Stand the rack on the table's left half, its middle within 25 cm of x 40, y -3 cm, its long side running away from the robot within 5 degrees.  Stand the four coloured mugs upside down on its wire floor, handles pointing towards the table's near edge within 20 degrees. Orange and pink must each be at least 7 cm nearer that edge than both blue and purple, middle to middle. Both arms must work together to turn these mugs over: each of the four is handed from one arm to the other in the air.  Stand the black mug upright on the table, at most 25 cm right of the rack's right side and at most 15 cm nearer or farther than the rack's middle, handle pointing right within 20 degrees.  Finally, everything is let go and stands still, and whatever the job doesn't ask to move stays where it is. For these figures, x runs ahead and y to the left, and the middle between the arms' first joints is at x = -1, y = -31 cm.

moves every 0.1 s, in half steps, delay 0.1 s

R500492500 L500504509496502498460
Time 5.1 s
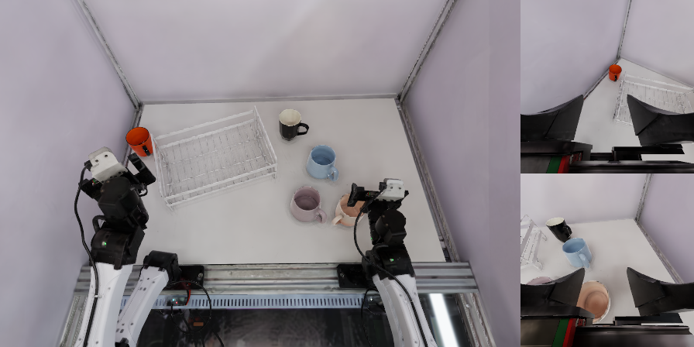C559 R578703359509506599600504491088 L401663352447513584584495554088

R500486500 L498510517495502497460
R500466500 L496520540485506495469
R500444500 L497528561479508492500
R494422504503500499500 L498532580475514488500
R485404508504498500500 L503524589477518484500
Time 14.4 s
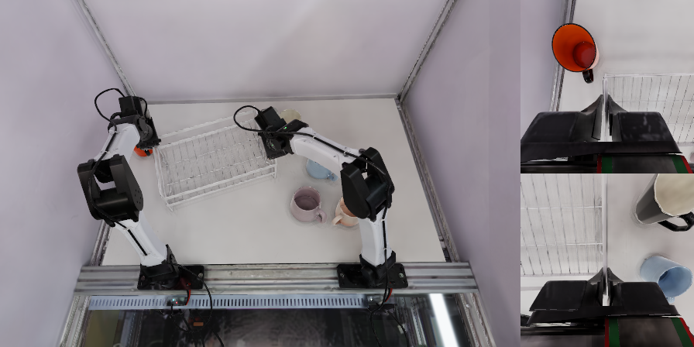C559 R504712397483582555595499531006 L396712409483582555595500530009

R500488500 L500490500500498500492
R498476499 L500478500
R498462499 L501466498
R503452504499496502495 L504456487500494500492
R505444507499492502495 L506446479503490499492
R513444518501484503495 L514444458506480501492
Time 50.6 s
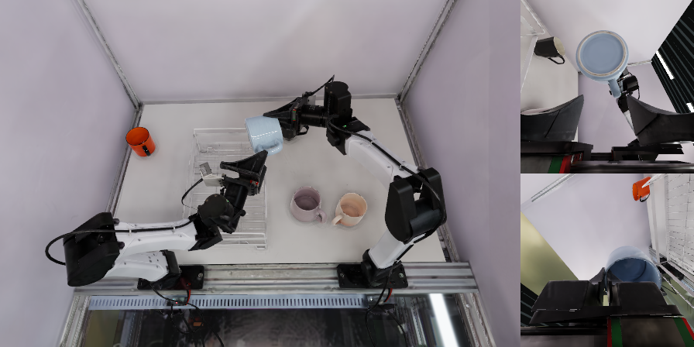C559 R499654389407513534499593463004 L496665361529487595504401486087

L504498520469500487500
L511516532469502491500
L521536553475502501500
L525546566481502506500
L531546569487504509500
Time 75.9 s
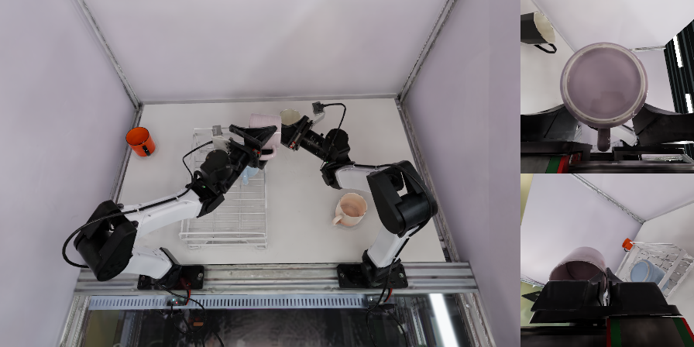C559 R502672391419481556512588547004 L503665379555497584503400494089

R493498492 L496494509
R493498492 L496494509506500501460
R493498492 L496494509504500500460
R493498492 L496494507504498500460
R492498489 L497494505
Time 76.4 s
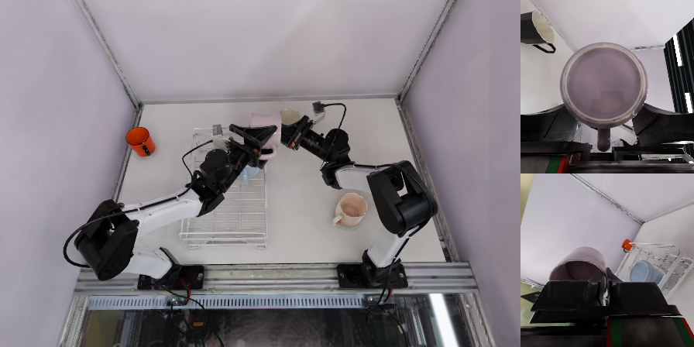C559 R502672391420481557513587547004 L503665379556496583503400493089

R492500489500494500496 L497494505
R492500489500494500496 L497496505
R492502489500494500496 L497496505
R492502489498494499496 L497496505
R492502489498494499496 L497498505
R492502489498494499496 L497498505
R492504489498494499496 L497498505
R492502489498494499496 L497498505
R492504489498494499496 L497498505
R492504489498494499496 L497498505
R492504489498494499496 L497498505
R492504489498494499496 L497498505
R492502489498494499496 L497498505
R492502489498494499496 L497498505
R492504489498494499538 L497498505
R492504489498494499538 L497498505
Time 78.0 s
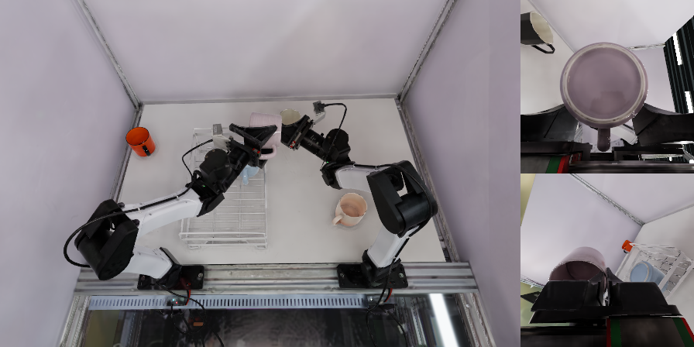C559 R502672391420480556512587548009 L504665379556495583504400492089

R491504491498494499531 L496496504
R503512504495500497500 L497482496
R502512505495500497500 L497480496
R503512504495500497500 L497480496
R503512504495500497500 L497480496
R513512509495504497500 L491484496502500496490
R524510514496506498500 L484486492502502496490
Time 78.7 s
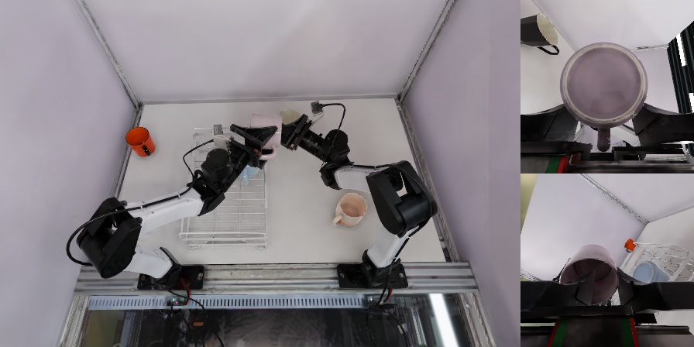C559 R501671389418478553510586550042 L503667380556498583506400493089

R547510514496508498500 L465488494503502499490
R567510518496510498500 L448492497502502501490
R589516515494514495500 L433504500501500512490
R602524515490520493500 L433522496497500523490
R598538506482524482500 L446540491496504536490
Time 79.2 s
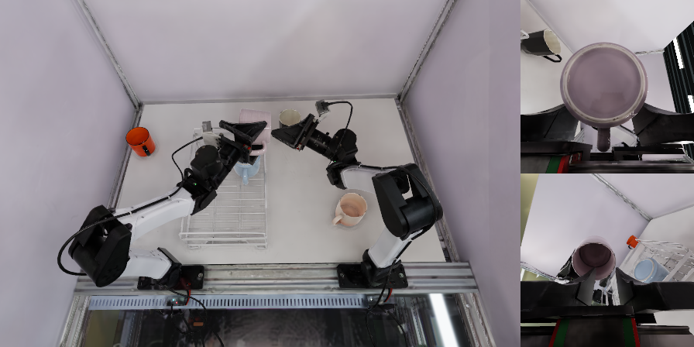C559 R508668386416478549508585553042 L493665384550499586509401493089

R591554501474526476500 L461548483496508545490
R584572497463528466500 L466554483495510551490
R581592498459532457500 L467552486496510554490
R581612498451536451500 L465542489496508554490
R584628497446536446500 L464526491499508551490
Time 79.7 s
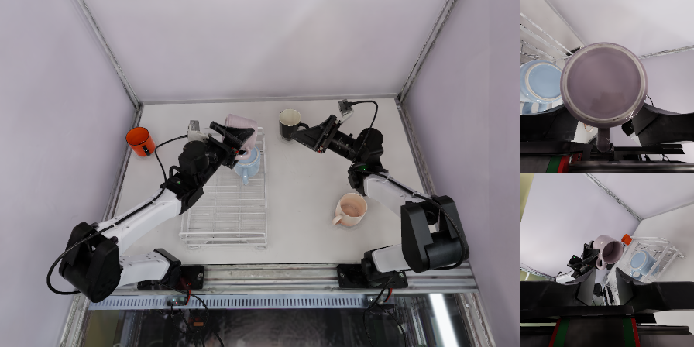C559 R521664379417490555522584549042 L482676384546520587539408500089

R587638496443538445500 L465514494502508550490
R572630507451534455500 L478500491505508534490
R572620504453534455500 L476502495505508536490
R578606501457534452500 L472508497504506538490
R590596493458536446500 L461510503505502545490
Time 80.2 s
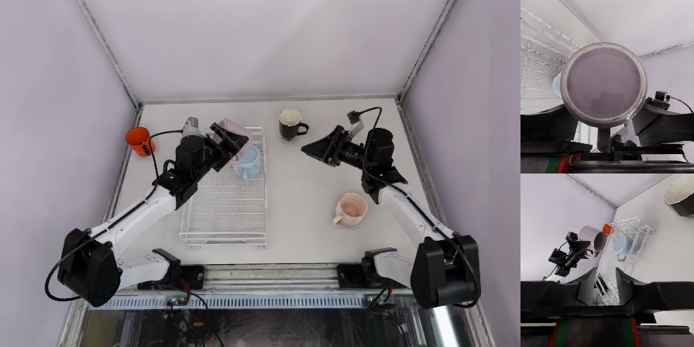C559 R529676373423518561543585529042 L475682383540535585563422502089

R599588484461536443500 L457512505506502547490
R601592476459536439500 L454516506504500551490
R604602471454534439500 L452520507503500553490
R606606466451534438500 L450522511502498555490
R609604460452534436500 L447528512499498555490
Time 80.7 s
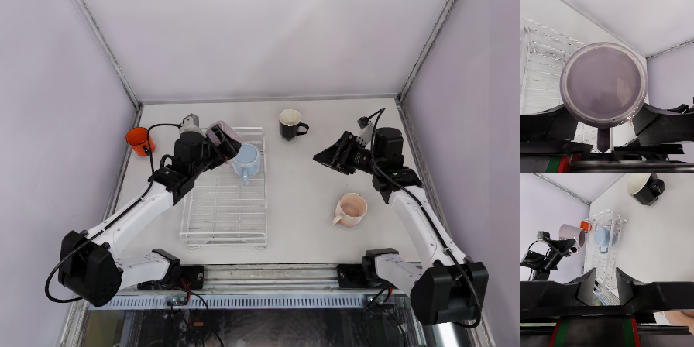C559 R540682369438543565565575511042 L466686384527545585584445502089

R610600454452532434500 L446532514498496557490
R613594449452532434500 L444534514498496557490
R616590446453530432500 L444534514498496557490
R618588442453530432500 L444534514499496555490
R621586437453530432500 L445536515499496555490
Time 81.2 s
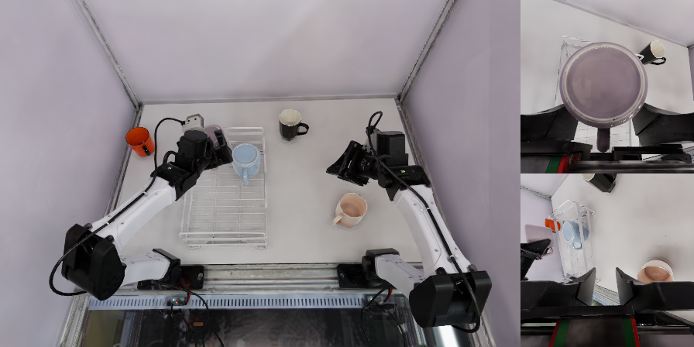C559 R550690363458566562581558492042 L457693385510553584596474504089

R622580433451530431500 L453546514502496546490
R624574430451528431500 L461558512502496537490
R621570431453526432500 L476560508504496524490
R614566432454524435500 L485556504503496513490
R602560439457520443500 L493538505504498506490
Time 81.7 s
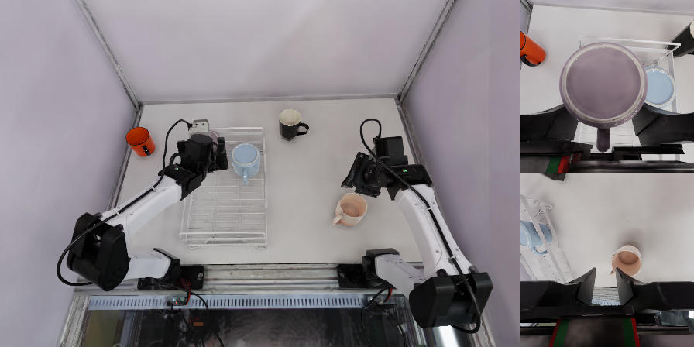C559 R562699355484583553591533474042 L450702387496555583600499505089

R590562444460518449500 L499518506506498501490
R579562448463514457500 L501508507507498499490
R572562449466512461500 L500508504505498498490
R567566446464510464500 L499512502
R563564449466510465500 L500514500
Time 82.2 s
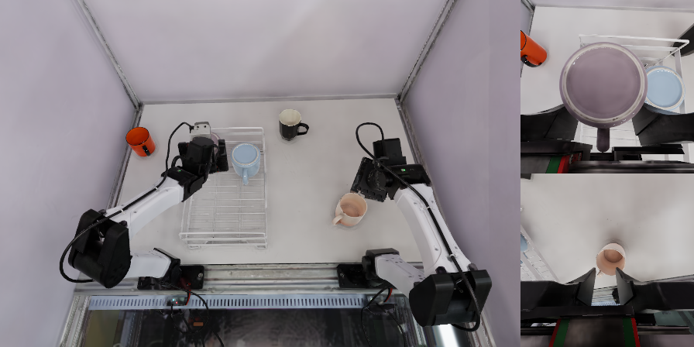C559 R569703352499588548592519466042 L449704388495554584600500505089

R559560453469508469500 L498516499
R555558456470508470500 L499514497
R552558459471506472500 L500510500
R551554465473506473500
R548548466475506474500 L503498504
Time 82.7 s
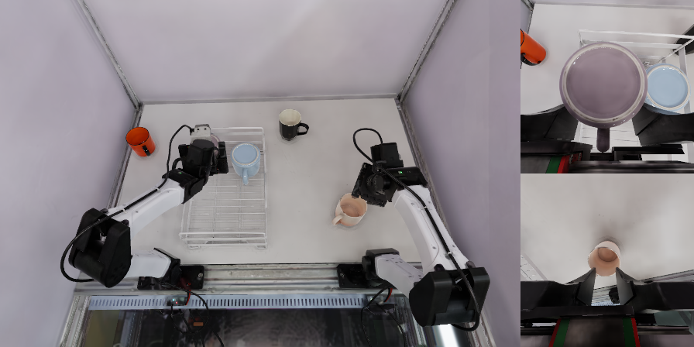C559 R571707350503590544592514464042 L449706387495554584600501506089

R547542468475506474500
R548538466475506474500
R548538466475506474500
R546538465477504475500
R546538465477504475500
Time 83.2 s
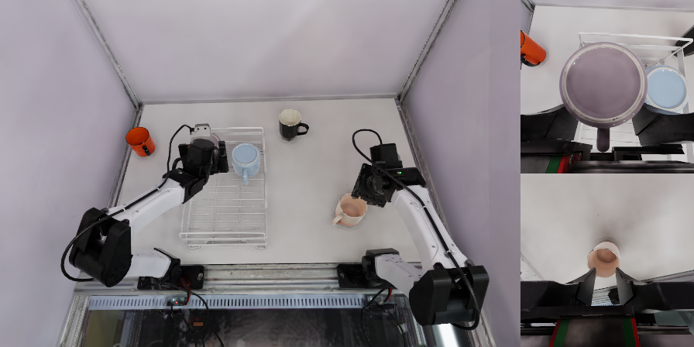C559 R572709350505590543592512463042 L449706388495553585600500506089

R543532468478504478500
R535520475483504480500
R528508480489504486500
R519504485494504490500
R512500490496504494500
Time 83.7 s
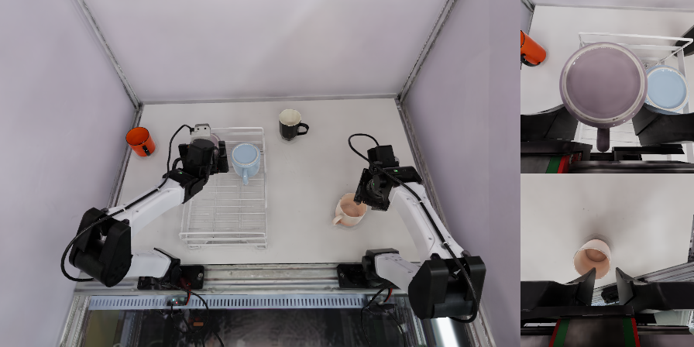C559 R576713347513593535593501463042 L449706388495553585600500506089

R504500496
hold
R496498503
R496498503
R496498503
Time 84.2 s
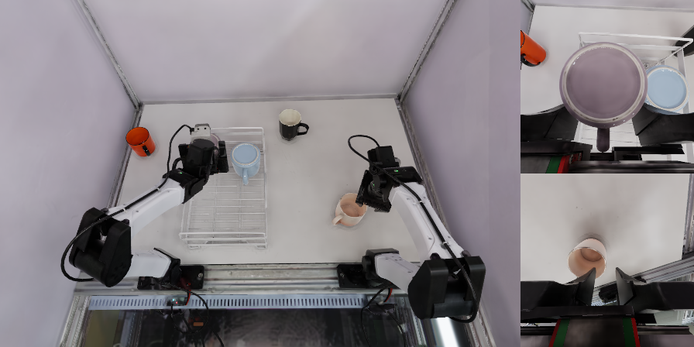C559 R577713346516593533592498462042 L449706388495553585600500506089

R496498503
R496498503
R496498503
R496498503
R496498503
R496498503
R499506502 L503512499
R499514502 L506524501502500501490
R499532502501498503500 L507548504504498502490
R497542505 L506562505506498501490
R497542510505498503500 L508560506507498499490
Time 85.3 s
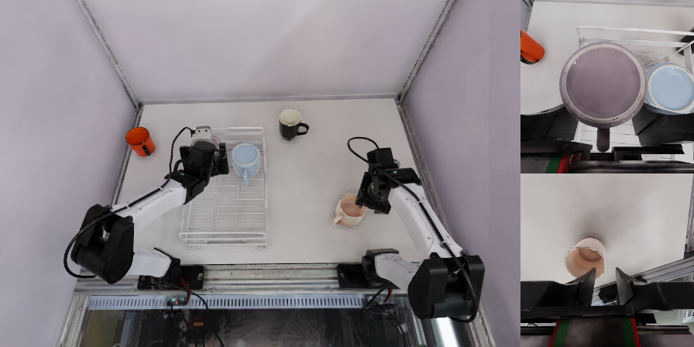C559 R577717344515594531592498461042 L448713387493555583600502507089

R499534515507498504500 L512540508511500496490
R500526518508498502500 L513518515514500494490
R500522518508498502500 L512506517514500494490
R499518515506496501500 L511506514513500495490
R500518513 L509508509511500496490
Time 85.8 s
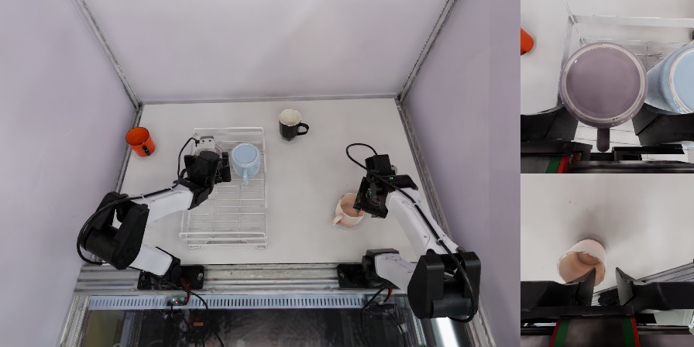C559 R577722345515593533592499461042 L449721388493554584600502507089

R499516511 L506512505508500497490
R499512511 L507506504508500497490
R500514509 L507506504506500496490
R500514509 L506510501
R499516506 L504512500
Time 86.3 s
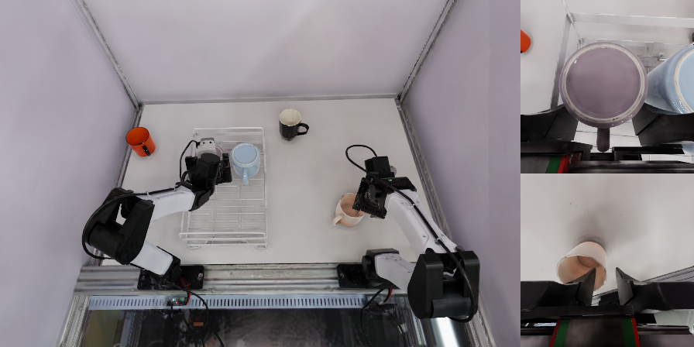C559 R577723345514593534592500461042 L449723388493552585600501508089

R499512506 L504510497
R499510506 L502510496
R501508507 L503510495
R499508506 L503510495
R500506504 L503510495
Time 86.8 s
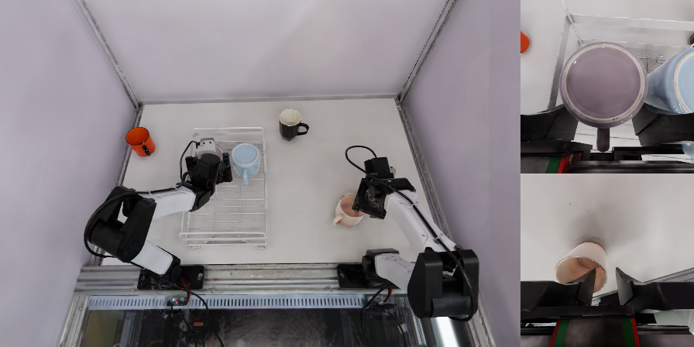C559 R577724345514593534592500461042 L450723389493551586600500508089

R500506504 L503508495
R500506504 L503508495
R501504503 L503508495
L503508495
L501508494
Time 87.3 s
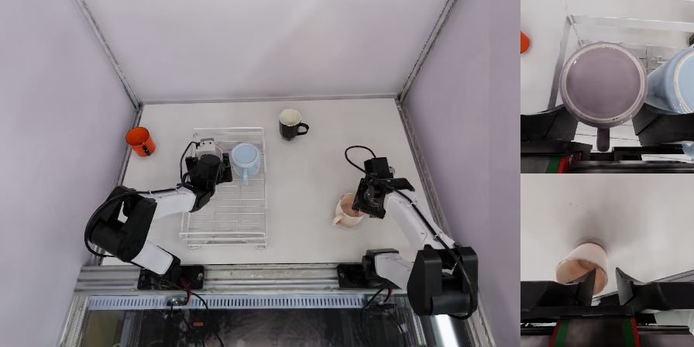C559 R577725346514593534592500462042 L450723389493550586600500509089

L501508494
L501508494
L501508494
R500500500500502500460 L501508494496502503514
R500500500500502500460 L501508494
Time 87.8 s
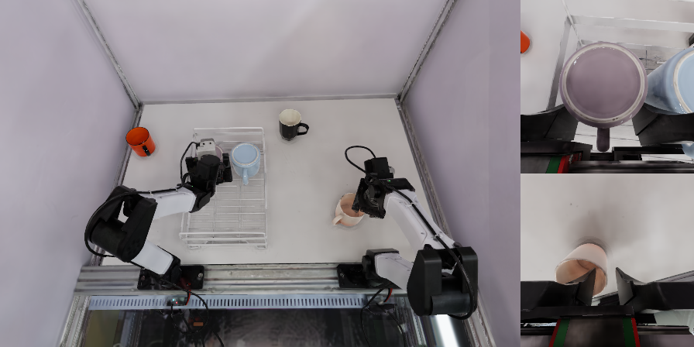C559 R577725346514593534593500463028 L450723389493550586600500509089

R500500500500502500472 L500508496
L500508496
L500508496
L498508495
R498492499 L497498492497500501500
R499484502 L497488487500500500500
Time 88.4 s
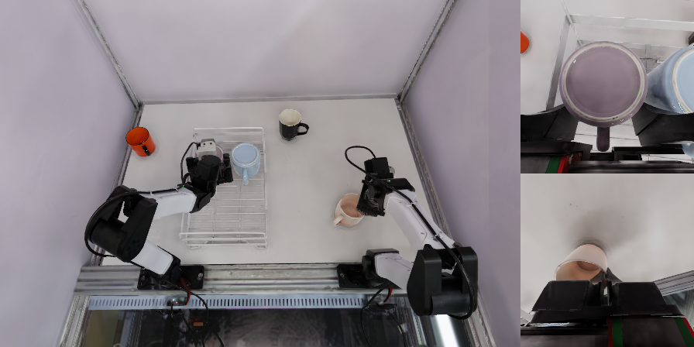C559 R577725346514593534593500463003 L450723389493550586600500508089

R497464501501500503497 L497472474
R496446503 L498456459
R485426508504500509497 L499436444
R474412525511500514497 L494432435
R453416537518500527497 L490438426495492502500
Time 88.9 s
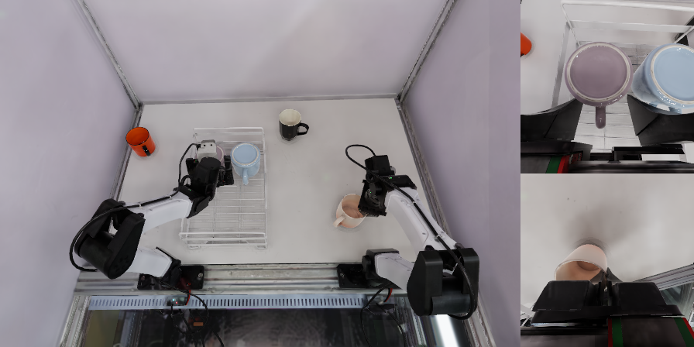C559 R577722345513594531593499463003 L453716383497548588600498504089

R433426540520498537497 L483444422491490504500
R445446531515500532497 L478466445490490506500
R433448536517498538497 L480458454491488504500
R422446544522498542497 L484450456493488501500
R406440554526498551497 L491442460488490492500
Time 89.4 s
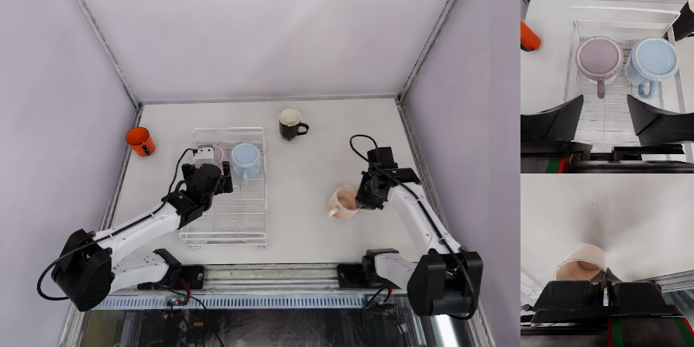C559 R570715348500594535592514462003 L454708372498551586600499503089

R396434565530498557497 L496434467487488480500
R392428574532498561497 L495442482480486472500
R390426577534498562497 L504458488473488464500
R388426578535498564497 L508466493469492460500
R386424577535498564497 L511470496466492456500
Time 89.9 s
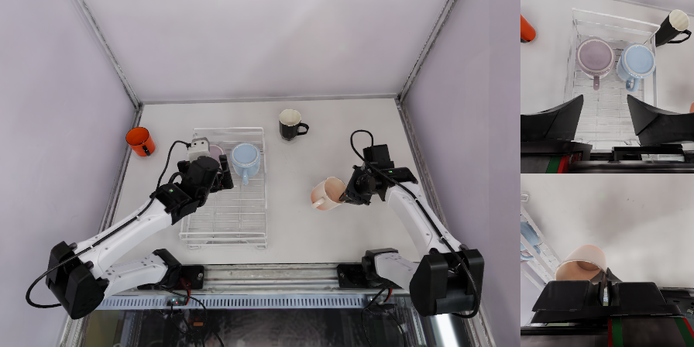C559 R556712354477588542584540464003 L456697368503557582599486507089

R384426572534496566497 L515470496465494454500
R385432566532496567497 L521466495464494451500
R384432563529494568497 L523464494465494449500
R385424566531494569497 L525460495466494447500
R382416567535494569497 L526460493466496447500
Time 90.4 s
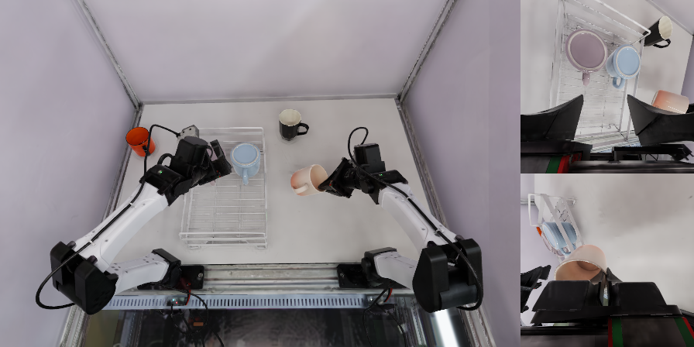C559 R538708363452571552566568469003 L460691369518570570590460517089

R382408567539494571497 L525456495466496447500
R382400567540492573497 L525454495466496447500
R384392567541492574497 L528452494468496448500
R413394555540494560497 L520462492475496461500
R438398539536494545497 L514470489484498474500
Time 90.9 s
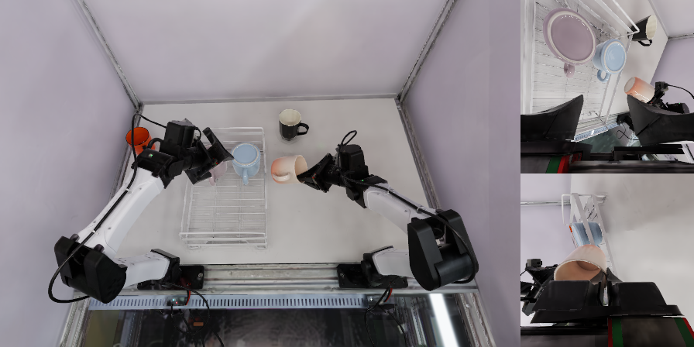C559 R523707371436552557545585473003 L464687370534574558576442528089

R437390538539494548497 L513466493483498471500
R419390542540492555497 L514456498478496462500
R425406534535490551497 L510456503481494466500
R421404532536492554497 L514454503478494462500
R424388536540494558497 L519450498477496457500
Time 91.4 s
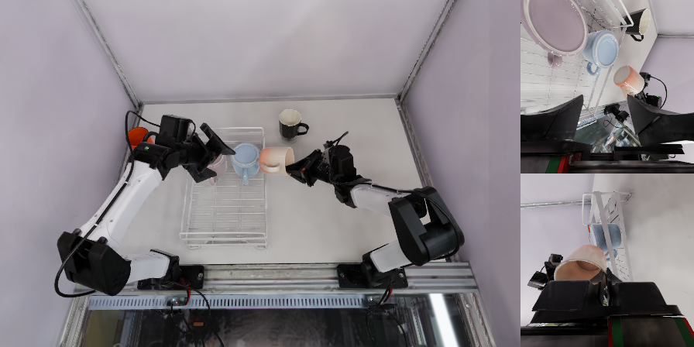C559 R513704377428535560528594479003 L467683370546573551566434536089

R429380536543494557497 L522444500471496450500
R438384530541496552497 L523440503469494446500
R461378525539498542497 L527436500468496444500
R475372523540500536497 L528432498467496441500
R482380518538500528497 L529432501469496442500
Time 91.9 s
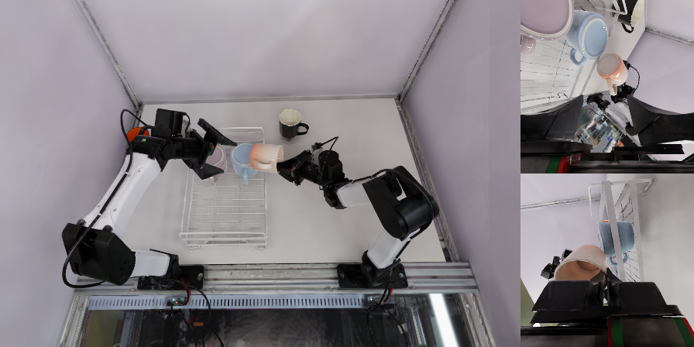C559 R504703380423520560512598482003 L471678371562567541546426550089

R485392517535500524497 L530430506470494443500
R484400514531498522497 L534440512477496451500
R484402514530498521497 L531452513484496461500
R485406513530498520497 L527466513490498471500
R489420508526498515497 L524478510491500478500
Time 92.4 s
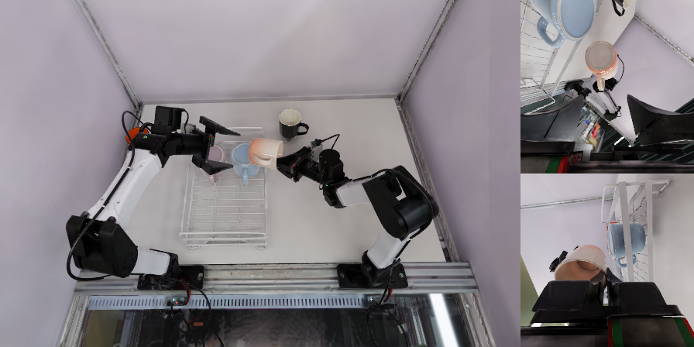C559 R503698381422513561507599488003 L476672373576555535524426563089

R496444503521500511497 L515486505492500485500
R500464500514500507497 L517490502495502488500
R501474498509500504497 L516494499496502491500
R501482498505500503497 L518498500497502492500
R501490498 L517500502496502494500
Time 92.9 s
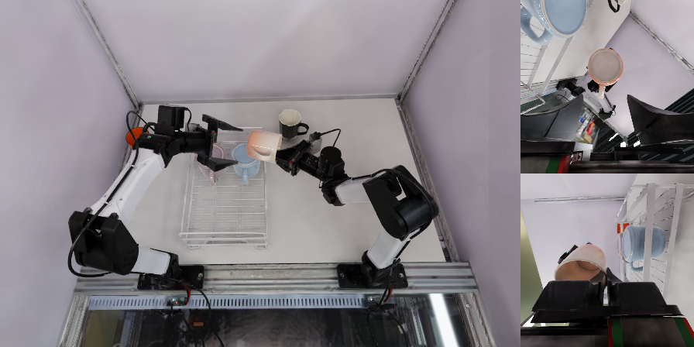C559 R502690382421503561501600497003 L479671375579551535519426565089

L513500502496502494500
L506496501
R500508500 L502494501
R500508500 L501494498
R500506500 L499494497
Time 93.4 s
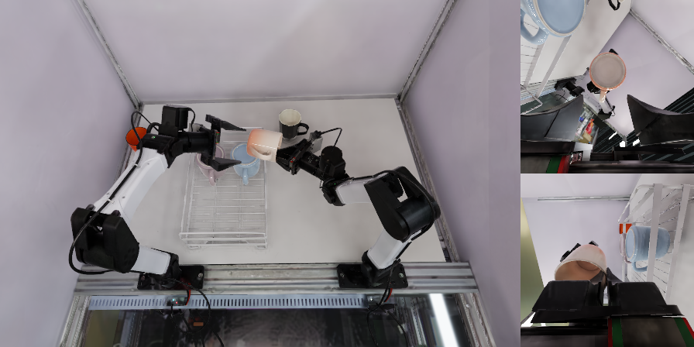C559 R502688382421501561500600499003 L481671375580550534518426565089

R500506500 L499494497
R500506500 L500494496
R500506500 L499496497
R500506500 L499496497
R500506500
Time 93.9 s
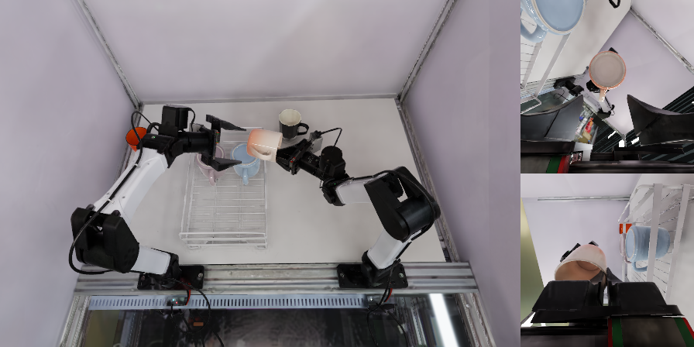C559 R502688382421501561500600499003 L482671375581549533518427566089

R500506500
R500506500
R500506500
R500506500
R500504500
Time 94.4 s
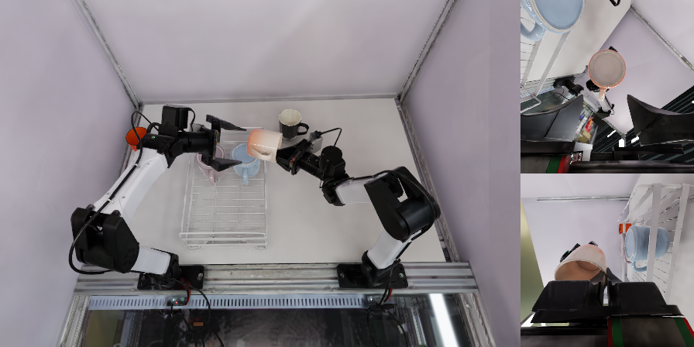C559 R502689382421501561501600499003 L482671375581549533518427566089

hold
hold
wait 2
L509504504501498503500
L519506507
L536516518503498504500
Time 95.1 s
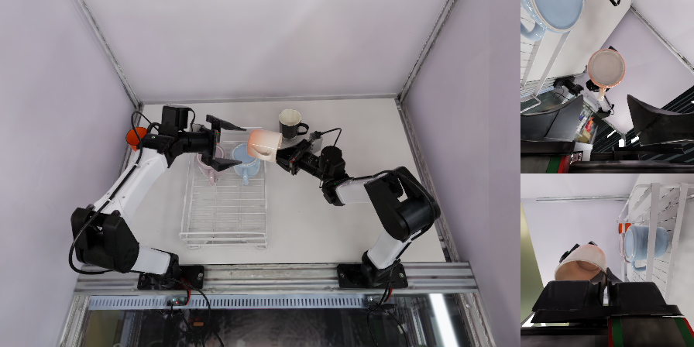C559 R502689382421502561501600498003 L482671375581549533517427566089

L553526528505498507500
L560534536506496505500
L556532541506494505500
L543520539508492502500
L535516537508492502500
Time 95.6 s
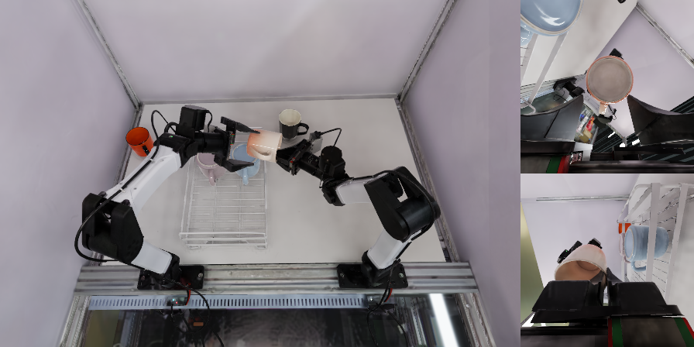C559 R502689382421502561501600498003 L492677377580551530521428567089

L529512532508492502500
L526510529508494502500
L524508523506494501500
L522508522506494501500
L519508521505496503500
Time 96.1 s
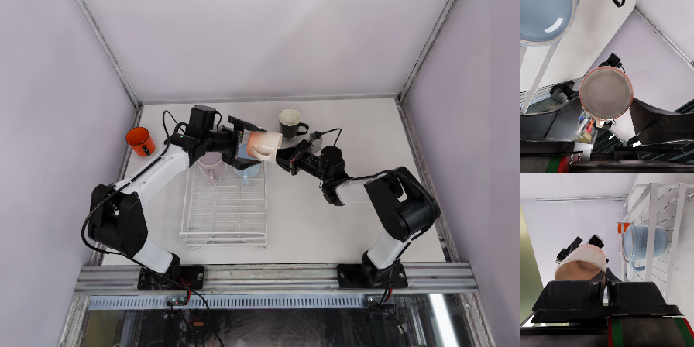C559 R502689382421503561501600497003 L496679380580551532520427566089

L517508520505496503500
L517506520505496503500
L516504517506496501500
L515502514506496501500
L512498512504496500500
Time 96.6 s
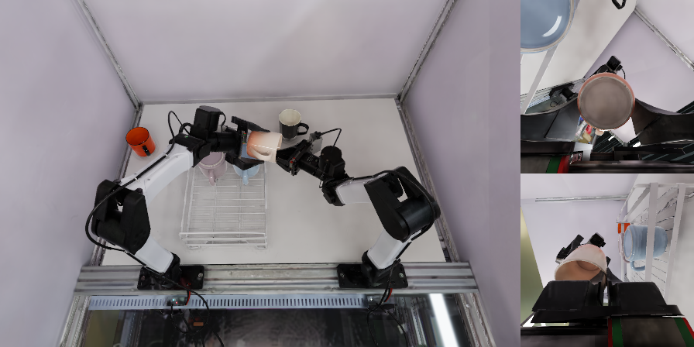C559 R502689382421503561501600497003 L498681381580551532520427566089

L507498513504496502500
L505498512505496503500
L505498513505496503460
L505496512505496503460
L503500508504498502460
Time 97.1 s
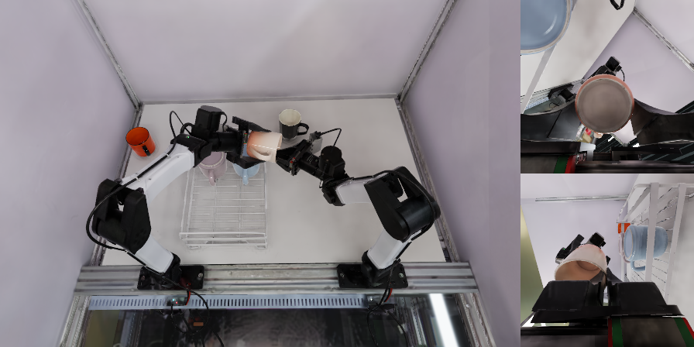C559 R502689382421503561501600497003 L499681382580550533519427565084

L504498506504498502460
L504498506502500501460
L504498504
L503498504
R497498496
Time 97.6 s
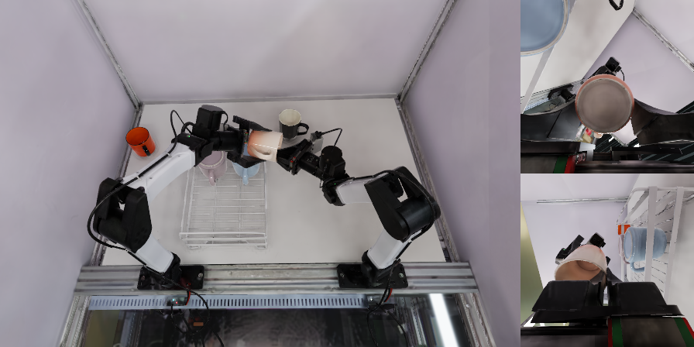C559 R502689383422503563501600497003 L499681383580551534519427565084

R496498494
R496498494
R496498494
R496498494
R496498494
R496500494
R496498494
R498498495
R498500495
R496500494
R497500496502498501539
R498500495500498500539
R497502496500498500532
R508524511489504495500 L499490497
R508526511489506495500 L499490497
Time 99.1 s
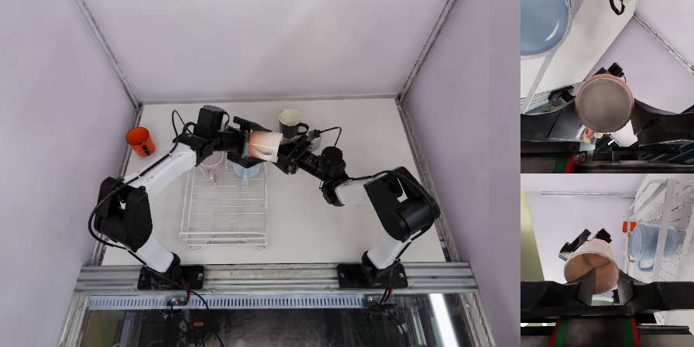C559 R501686381420497560498600503042 L499682383578552534520427566084

R508526511489506495500 L499490497
R508524511489506495500 L499490497
R517526511489506495500 L491490500
R525526508489506495500 L484490501
R543524499489506495500 L468488502503504499490
R560522492491506496500 L453482501504504502490
R568526489492502489500 L439474497508506511490
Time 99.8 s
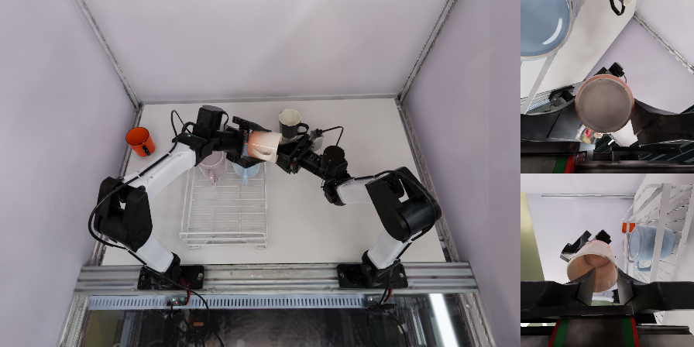C559 R503686381420498560499600502042 L498683383578553534520428566084

R569524492495500487500 L434464489513506520490
R550526507501496476500 L437458473518510531490
R530540515503492466500 L444452461523512538490
R510550529507488454500 L444462452525512544490
R500542545511488450500 L442478451525510548490
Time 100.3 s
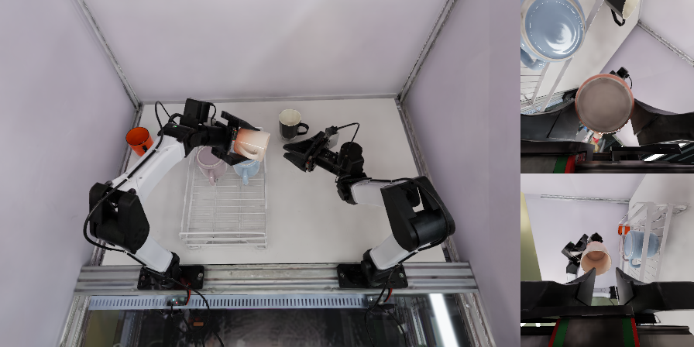C559 R514685383420502560506600505042 L488679383571561535532428561084

R498542553516488445500 L440496450523510554490
R499558555513488442500 L439506452522510555490
R502574555510490440500 L440510455522510555490
R504578555508490439500 L444510452523510554490
R507576553508490439500 L442510451524510554490
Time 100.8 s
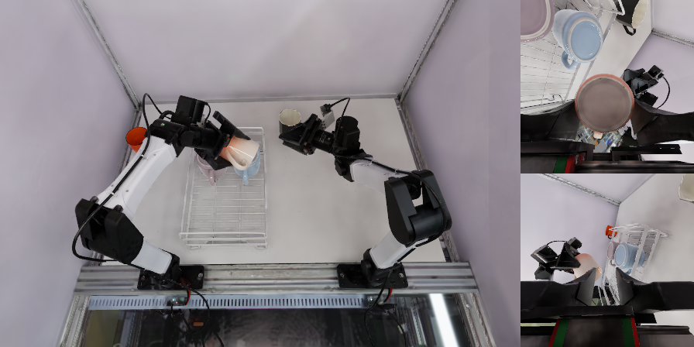C559 R512684394418516555533591523042 L478680375551576540558435549084

R507572553508490439500 L440510455526510555490
R510570552511490438500 L436516457525510557490
R510572552511490438500 L434528458523508558490
R510574552510490436500 L432540457519506561490
R512574553510492436500 L428546455518506563490
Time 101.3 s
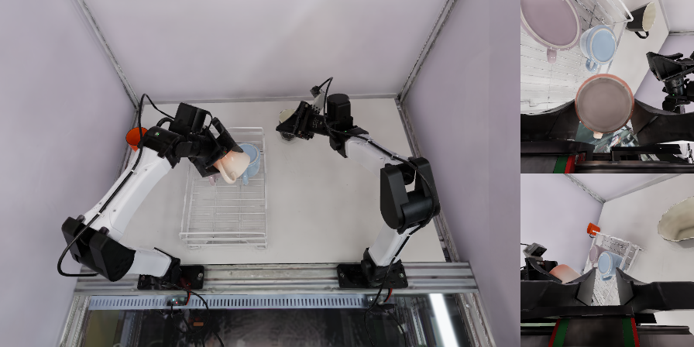C559 R511686404421530553553576536042 L471680369534580549576446536084

R509574549511490434500 L427544459521506562490
R508574546511490434500 L425540463523504563490
R513574546511490434500 L421538465524504563490
R514572547511490434500 L420536467526502564490
R516572548511490434500 L419540469525502566490
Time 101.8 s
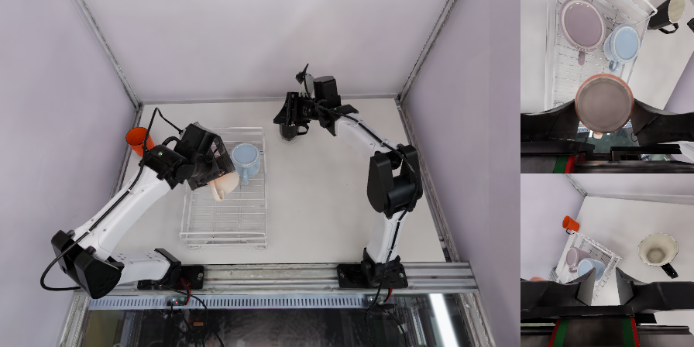C559 R510688416429546554571551549042 L463686360513581557592469524084

R516570548511488432500 L419540471525500566490
R517568546511488432500 L423546480524498559490
R517568546512488430500 L428554487522496551490
R521572544511488432500 L441550497517494538490
R522576540511490434500 L458538508516494526490
